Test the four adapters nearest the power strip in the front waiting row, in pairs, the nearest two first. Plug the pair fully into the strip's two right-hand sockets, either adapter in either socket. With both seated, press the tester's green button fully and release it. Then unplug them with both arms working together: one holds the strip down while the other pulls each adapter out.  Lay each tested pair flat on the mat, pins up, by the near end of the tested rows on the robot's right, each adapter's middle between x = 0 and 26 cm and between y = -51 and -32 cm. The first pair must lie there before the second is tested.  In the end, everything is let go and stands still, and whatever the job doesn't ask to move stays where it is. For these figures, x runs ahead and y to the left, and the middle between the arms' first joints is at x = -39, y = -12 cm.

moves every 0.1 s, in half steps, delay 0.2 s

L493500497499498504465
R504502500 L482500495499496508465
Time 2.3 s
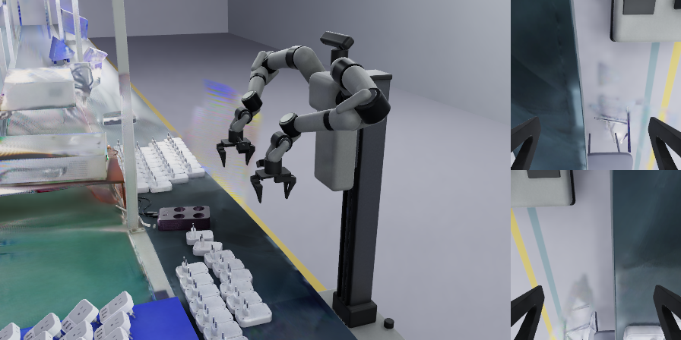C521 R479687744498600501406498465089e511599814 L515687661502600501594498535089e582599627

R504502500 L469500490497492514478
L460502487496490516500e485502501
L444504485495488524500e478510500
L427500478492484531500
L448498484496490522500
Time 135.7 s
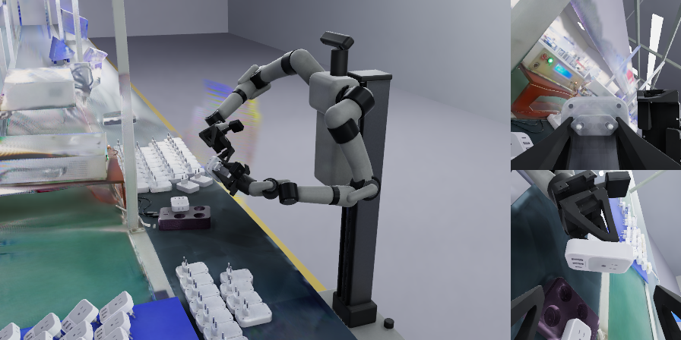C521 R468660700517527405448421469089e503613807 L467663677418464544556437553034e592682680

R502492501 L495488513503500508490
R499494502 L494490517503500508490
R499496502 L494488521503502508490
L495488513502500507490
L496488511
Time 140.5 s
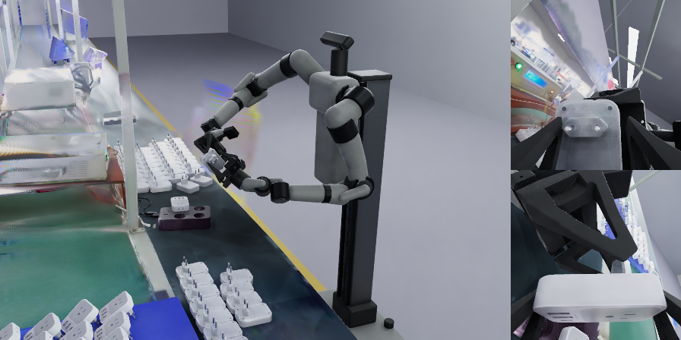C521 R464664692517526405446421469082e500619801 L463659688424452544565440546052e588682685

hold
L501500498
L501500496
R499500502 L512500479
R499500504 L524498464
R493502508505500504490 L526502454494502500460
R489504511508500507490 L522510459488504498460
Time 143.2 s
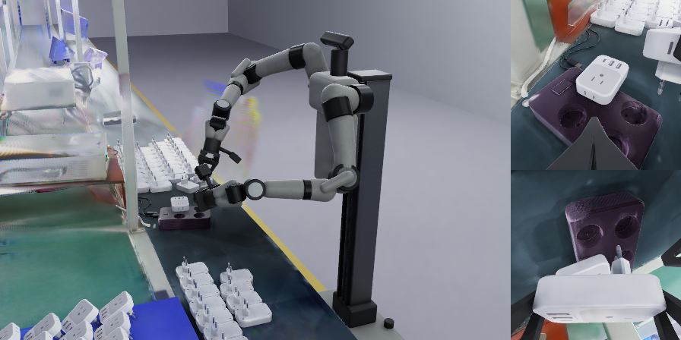C521 R454681690475592469506470405082e493604785 L448690664438538568573498568000e569662647

R486518492529498526490 L499514504
R490518494526498523490 L499504502
R493524495517498513490
R493524497508500507490
R493524502504502506490
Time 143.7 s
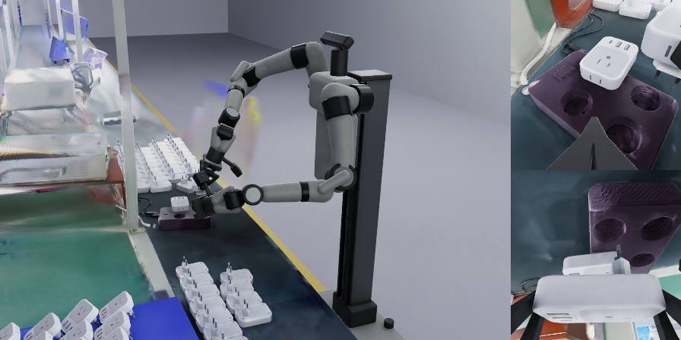C521 R452687689458590490513495401082e492604775 L448695663438541567573499568000e566662648

R499526504
R501522503504500501490
R497512503
R497510503
R499512504
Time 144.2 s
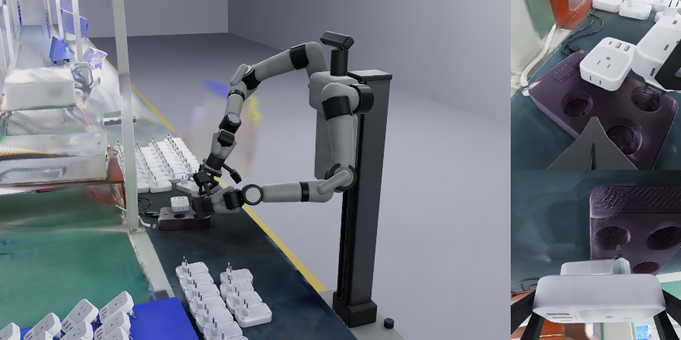C521 R451691688455589492514499401082e491607772 L447695664438541567573500568000e566662648

R499516504
R499516502
R497514501
R499510502
R499506502
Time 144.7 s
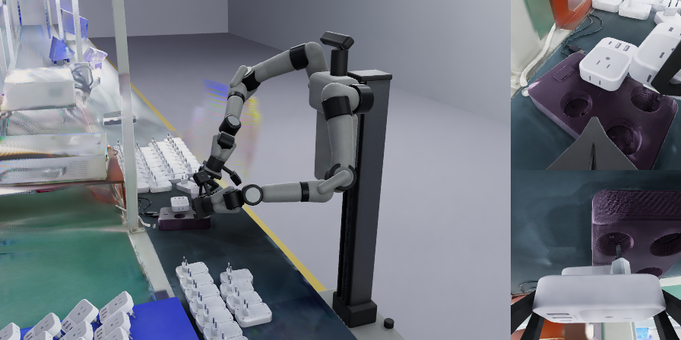C521 R451693688455589493513500401082e491608772 L447695664438541567574500568000e566662648

R497504501
hold
hold
hold
hold
hold
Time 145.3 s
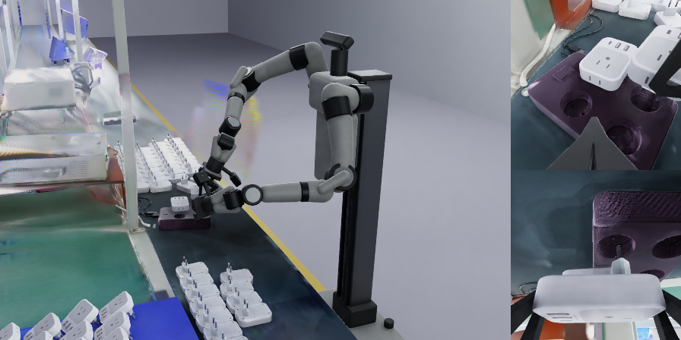C521 R451694689454589494513500401082e491608772 L447695664438541567574500568000e566662648

hold
R499506502500504500490
R499512502500506500490
R500516504
R501518503
R501518503
R502520501
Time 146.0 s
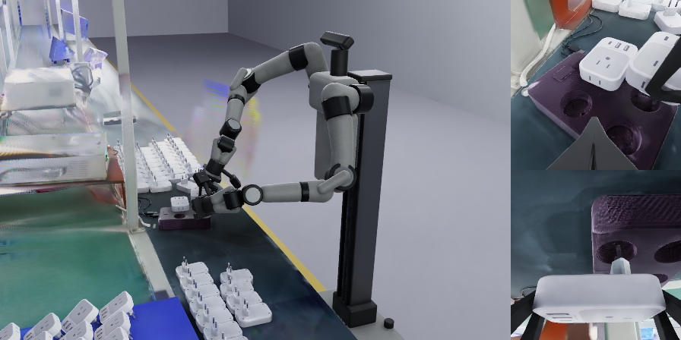C521 R451696689454589494511499401082e491610771 L447695664438541567574500568000e566662648

R502520501
R502518501
R502516505
R506514507
R505516504
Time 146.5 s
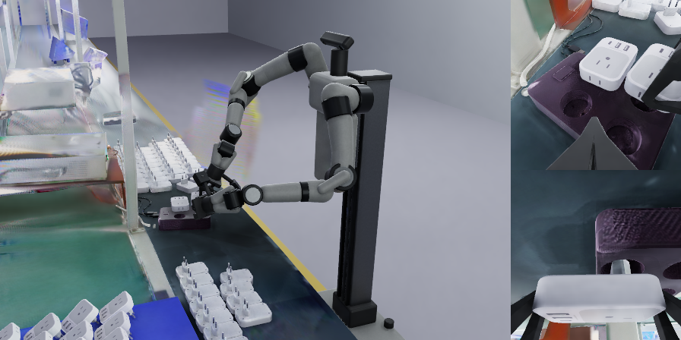C521 R451701689454589495510500401082e491612770 L447695664438541567574500568000e566662648

R505518504
R507522505
R508526507
R507522509
R507522509
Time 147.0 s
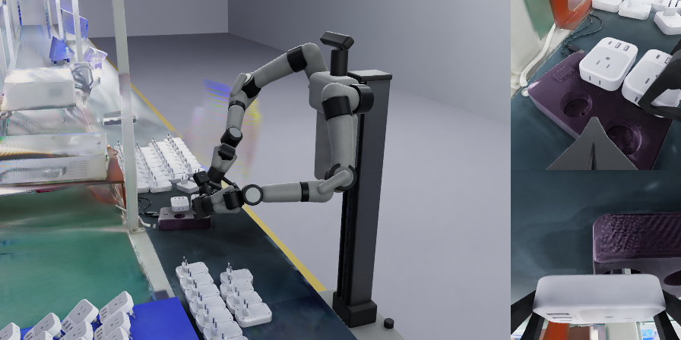C521 R451703689453588494510498401082e491614770 L447695664438541567574500568000e566662648

R508522512
R507522509
R507526509
R500500500500500500490
hold
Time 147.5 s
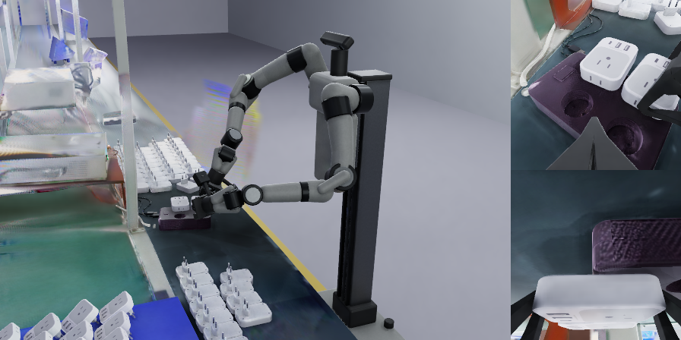C521 R451704689453588494510499401082e491615770 L447695664438541567574500568000e566662648

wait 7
R500502500500500500514
R502502501500500500509
R502502501500500500509
hold
hold
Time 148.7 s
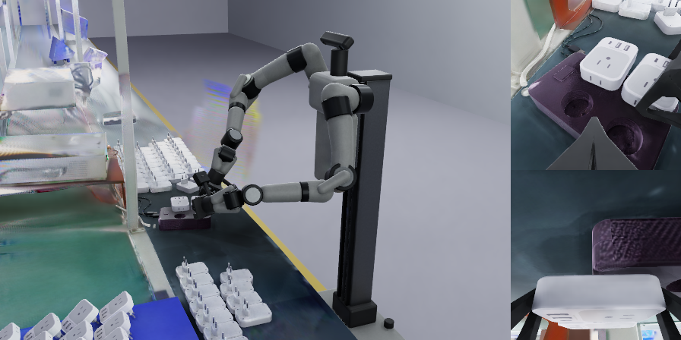C521 R451704689453588494510499401088e491615770 L447695664438541567574500568000e566662648

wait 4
R500496500
R500492500
R497474501
R500458500
R495432502
R493422506
R466420517495508507500
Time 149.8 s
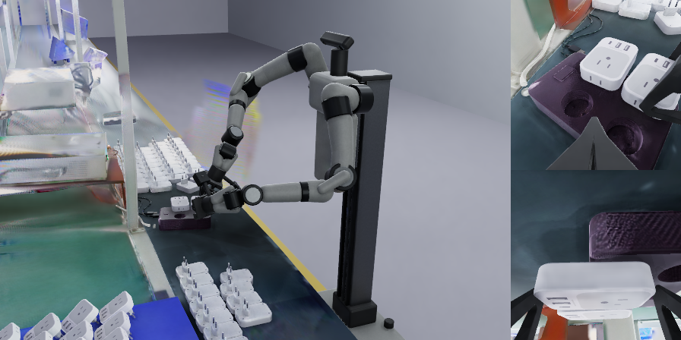C521 R452700689453588493511498401089e491612771 L447695664438541567574500568000e566662648

R444426528491514514500
R433450541489518517500
R431462540489516517500
R437470531489514517500
R434470533487514517500
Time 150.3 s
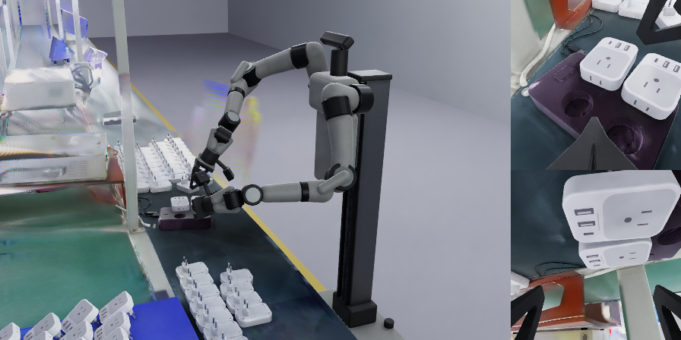C521 R442686695446584493503494400089e492604777 L447695664438541567574500568000e566662648

R431470534487516518500
R426470542488518519500
R449484532493512512500
R450482530491512512500
R441476531488514515500
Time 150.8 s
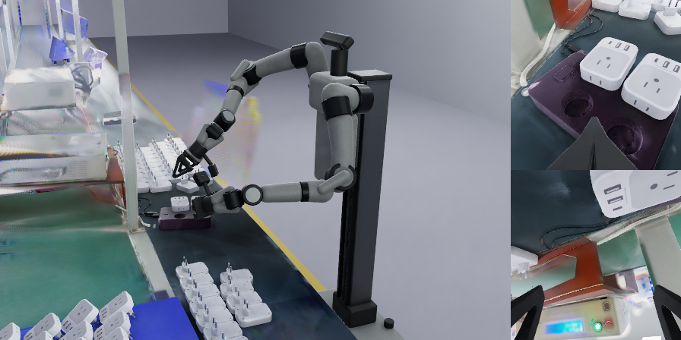C521 R428680702433574493493484401089e493604781 L447695664438541567574500568000e566662648

R428472543488518519500
R449482534493514512500
R452484531491512512500
R441478531488514515500
R428474543488518519500
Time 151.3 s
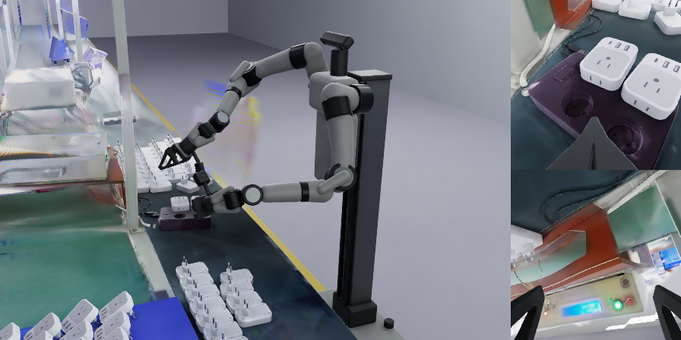C521 R416676708425565494486475404089e493605783 L447695664438541567574500568000e566662648

R451482533493512512500
R456484526491510512500
R444478530488514515500
R429474541489518517500
R457486522494510510500
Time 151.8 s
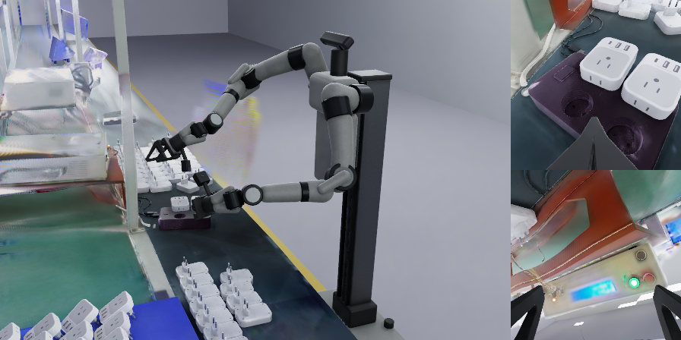C521 R403671716417555498479465409089e493608782 L447695664438541567574500568000e566662648

R459492508493506508500
R447494503493506508500
R448494508495508509500
R463506496
R472510485
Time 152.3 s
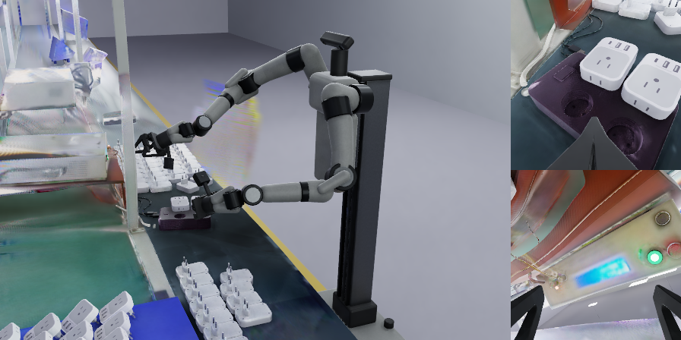C521 R389668722411546503475457413089e491612778 L447695664438541567574500568000e566662648

R473508486
R478504490
R482504491
R488504493
R490502494
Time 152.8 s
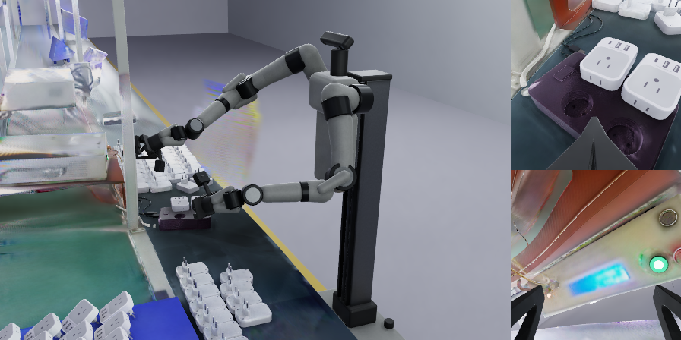C521 R382670720411545503475456414089e490616772 L447695664438541567574500568000e566662648

R489502496
R489500496
R489500496
R490502494
R493502495
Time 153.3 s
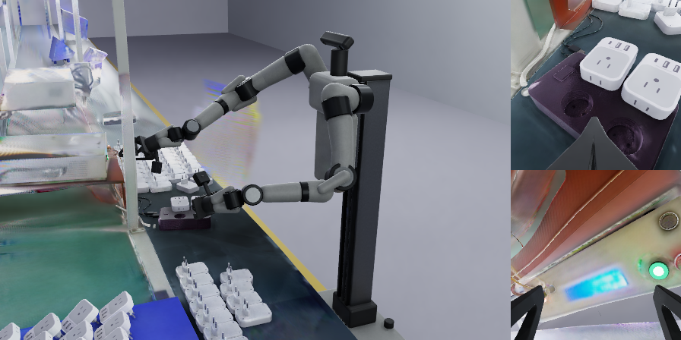C521 R379670720411545503475456414089e490617768 L447695664438541567574500568000e566662648

R499500497
hold
hold
hold
hold
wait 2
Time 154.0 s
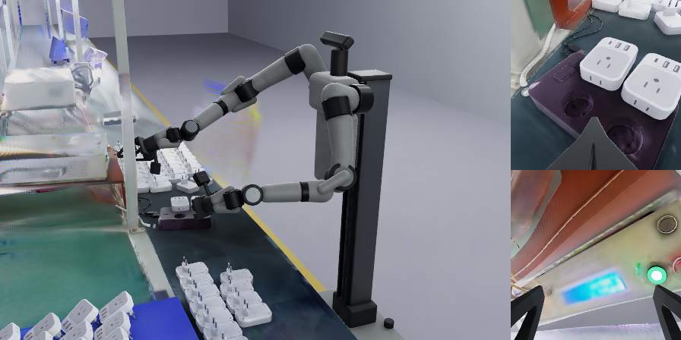C521 R379671719411545503475456414089e490617766 L447695664438541567574500568000e566662648

hold
R496502500
R492502499
R488502498
R492504493
R495506492
R494506493
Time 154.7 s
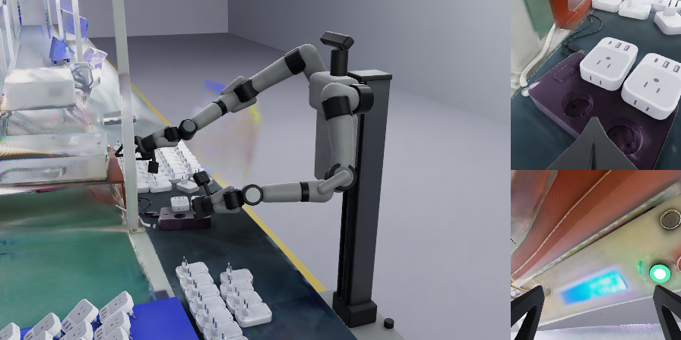C521 R377670719411546503474456414089e490618765 L447695664438541567574500568000e566662648

R491506495
R493506495
R494506493
R492508493
R491508495
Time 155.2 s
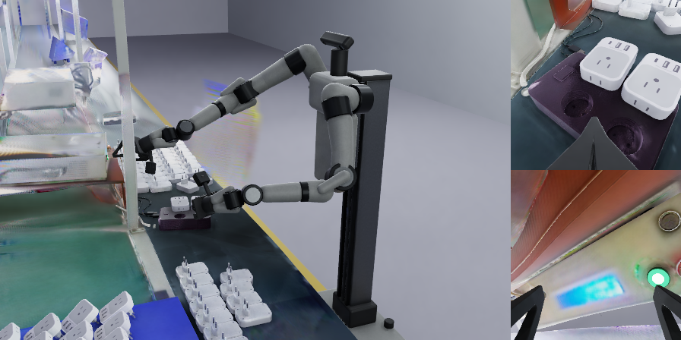C521 R374671718411545503474456414089e490618760 L447695664438541567574500568000e566662648

R497506492
R499506491
R494506493
R495506496
R500510494
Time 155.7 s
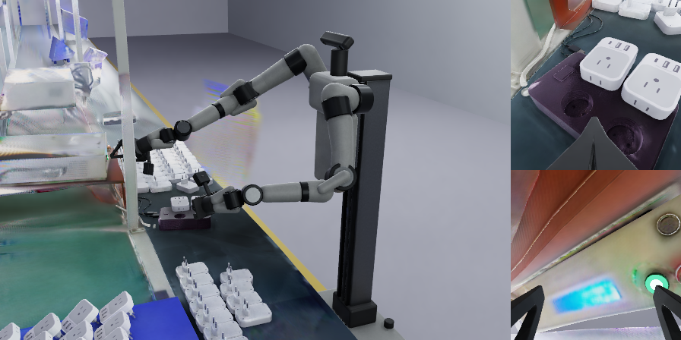C521 R372671718411545503474456414089e490618756 L447695664438541567574500568000e566662648

R500508494
R499506497
R498506499
R500506496
R501508496
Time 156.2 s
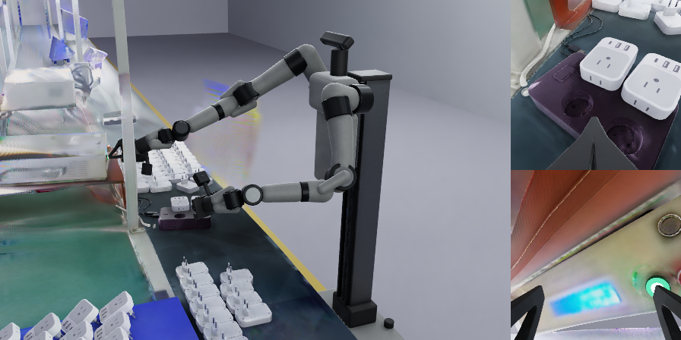C521 R371671718411545503474456414089e490619753 L447695664438541567574500568000e566662648

R501508496
R501508496
R501508496
R500508496
R500508496
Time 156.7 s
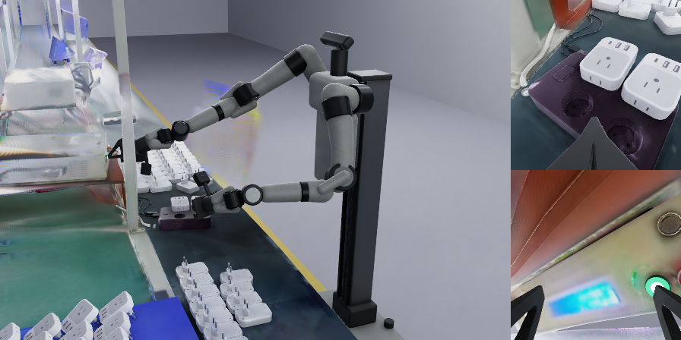C521 R371671717411545503474455414089e490619752 L447695664438541567574500568000e566662648

R500508496
R499504497
R500500500
R500500500
R501498503
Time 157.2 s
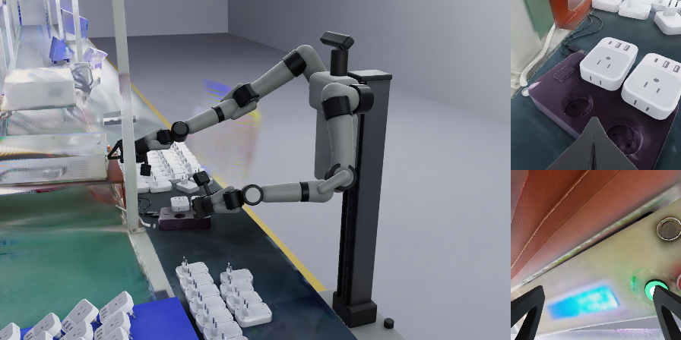C521 R370672717411545503475456414089e490620751 L447695664438541567574500568000e566662648

hold
R496494505
R495490509
R495492507
R496492505
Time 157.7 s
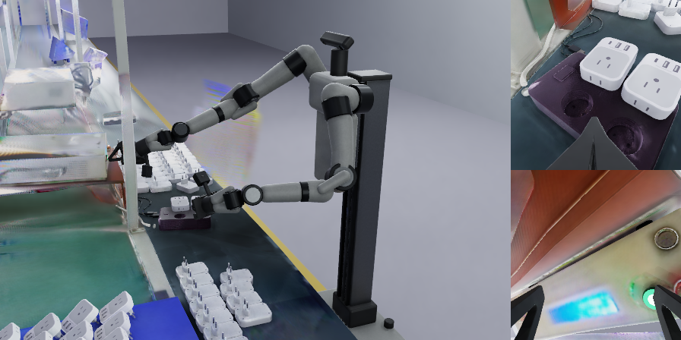C521 R371673716411546502475456414089e490620751 L447695664438541567574500568000e566662648

R497494503
R508488507513498505500
R509488510515496506500
R514480518519496507500
R526476523513498505500
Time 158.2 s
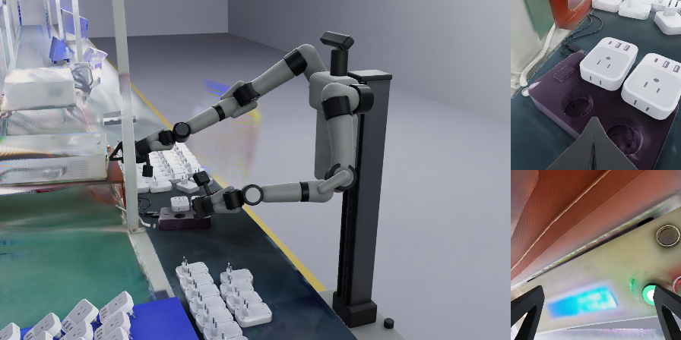C521 R372673716411545503477460411089e490618753 L447695664438541567574500568000e566662648

R539482517
R550476521
R561478530
R545490523
R544494513501500496500
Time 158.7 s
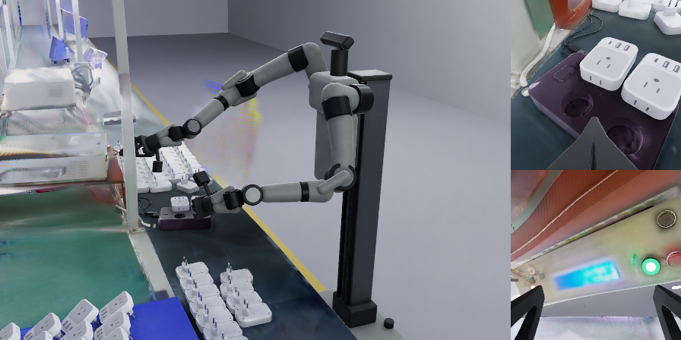C521 R382668720409541504481465408089e490611766 L447695664438541567574500568000e566662648

R562500505505498493500
R560502495503496493500
R554508488504494491500
R557518479508492486500
R565528471509490482500
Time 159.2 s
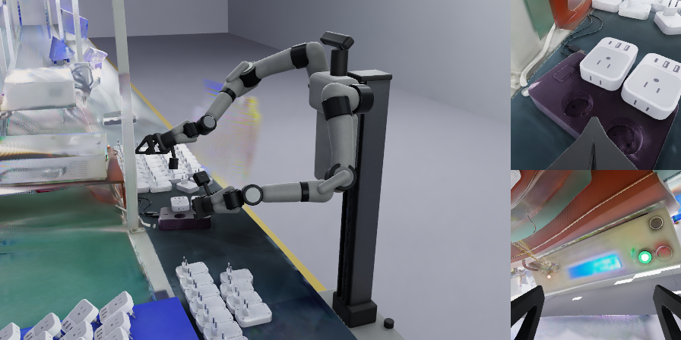C521 R394666721410544502482468407089e492604777 L447695664438541567574500568000e566662648

R567526466509490482500
R569526466509490482500
R570528469510488480500
R548520480506492485500
R548520480507492488500
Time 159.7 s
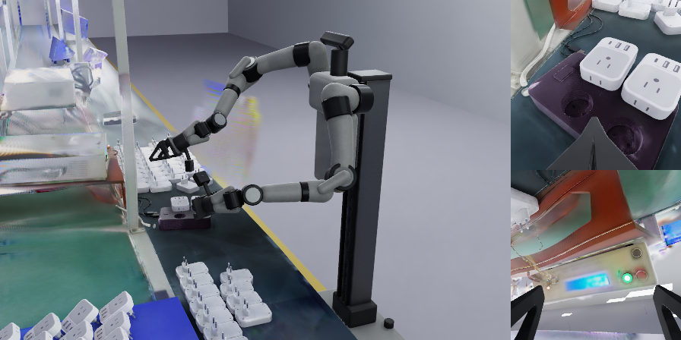C521 R409671714417555499486476404089e493599778 L447695664438541567574500568000e566662648

R560526478508492484500
R577534465510488480500
R552522475508492486500
R552520475508492486500
R563524469508488484500
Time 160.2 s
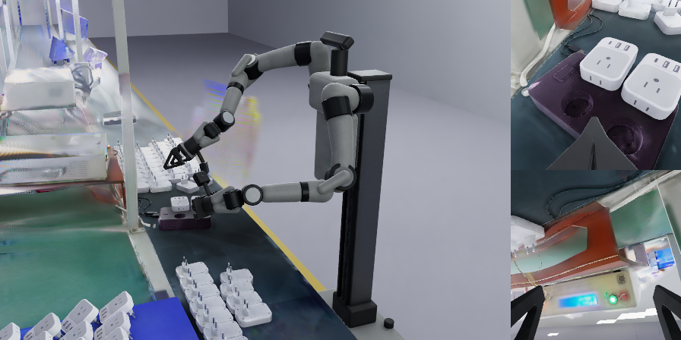C521 R421675708423564496491483402089e494597779 L447695664438541567574500568000e566662648

R575528460509486482500
R576530463509488482500
R576528463510488480500
R579530462510486480500
R556520472507490488500
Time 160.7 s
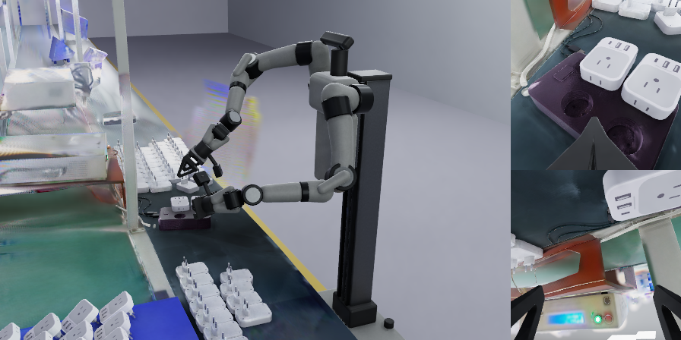C521 R434680702432573495497490401089e494596777 L447695664438541567574500568000e566662648

R557522475508490486500
R566526472509488482500
R576528465509486482500
R571532465508488484500
R562538472508490486500
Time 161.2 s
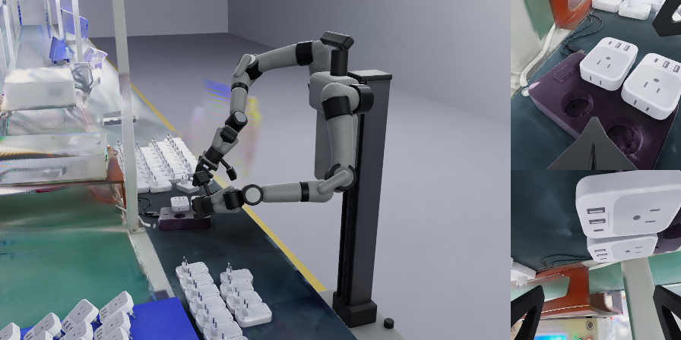C521 R447685695442581494504496400089e493597773 L447695664438541567574500568000e566662648

R553538479505492487500
R534540489504494491500
R517540500504498495500
R512538502
R513530499
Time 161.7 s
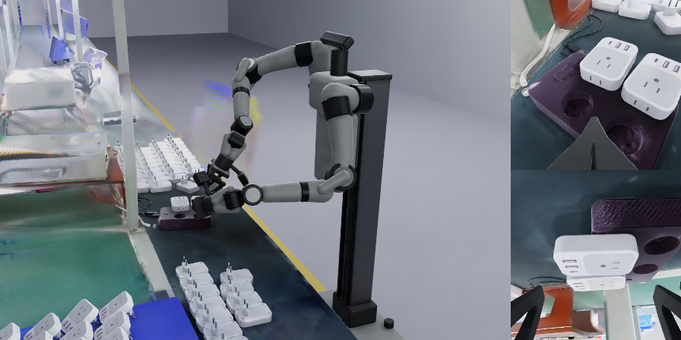C521 R457692690449586494510498400089e492600769 L447695664438541567574500568000e566662648

R508520497
R505518498
R507518498
R510518497
R510518497
